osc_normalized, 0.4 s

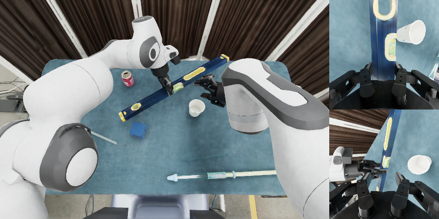R 568 -159 236, 45 55 -71, -45 -55 -71, 54. L 630 -30 108, -33 -28 -90, -77 -47 42, 45. Camera 251 -23 853, 35 0 -94, 3 -100 1

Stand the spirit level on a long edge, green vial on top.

[0.225, 0.266, -0.108, 0.000, 0.000, 0.000, -0.28, -0.172, 0.190, 0.214, -0.203, 0.343, 0.337, 0.88]
